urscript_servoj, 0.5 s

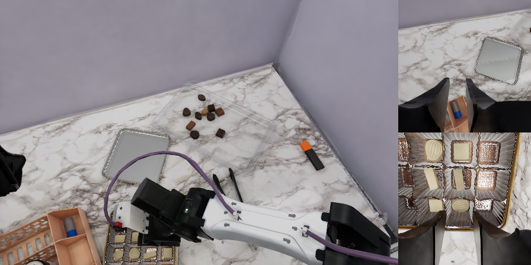R joints 49 110 80 -32 -13 -22, 272 37 77, 13 50 -86, 96 -29 -2, 35. L joints -6 84 88 -29 5 2, 434 252 336, 89 -18 -42, -19 -98 1, 25. Camera 122 -9 765, 50 -18 -85, -33 -94 0
servoj([0.8506, 1.9127, 1.3885, -0.5584, -0.2234, -0.3821]) # right
rq_move(151) # right
servoj([-0.1088, 1.4746, 1.5428, -0.4983, 0.0886, 0.0314]) # left
rq_move(182) # left

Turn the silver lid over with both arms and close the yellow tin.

servoj([0.7263, 1.7851, 1.4193, -0.5534, -0.3982, -0.3066]) # right
rq_move(152) # right
servoj([-0.1095, 1.4827, 1.5438, -0.4955, 0.0890, 0.0334]) # left
rq_move(183) # left
